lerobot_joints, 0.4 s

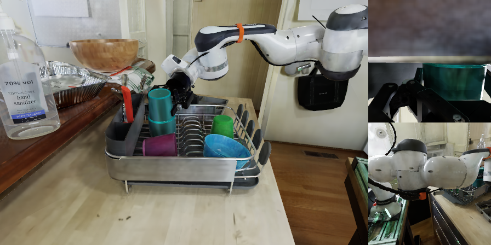R joints -56 80 72 -80 -3 113 -100, 703 80 137, -1 93 -36, -100 -1 0, 74. Camera 397 608 401, 35 -82 -44, -91 -41 3
{"j1.pos": -56.4, "j2.pos": 80.3, "j3.pos": 71.9, "j4.pos": -79.5, "j5.pos": -3.4, "j6.pos": 113.1, "j7.pos": -99.6, "grip.pos": 87}

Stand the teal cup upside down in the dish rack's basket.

{"j1.pos": -56.3, "j2.pos": 80.0, "j3.pos": 71.5, "j4.pos": -79.5, "j5.pos": -3.4, "j6.pos": 113.1, "j7.pos": -99.7, "grip.pos": 61}
